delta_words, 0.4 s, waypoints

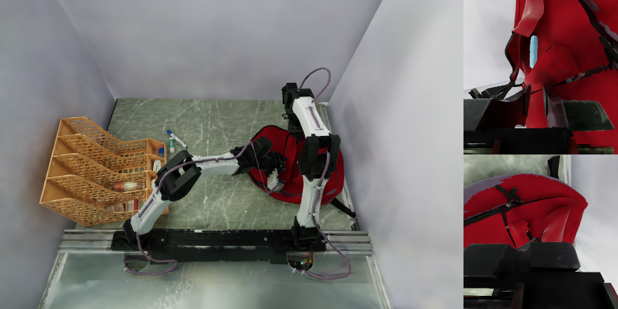R 320 820 588, 46 88 12, 87 -41 -29, 0. L 243 861 489, 88 47 6, -44 85 -28, 28. Camera 960, 3 85 52, 100 -3 0

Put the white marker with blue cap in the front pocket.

R right 4 up 1 tipright 1 L left 58 up 30 away 6 tipaway 0 open 1
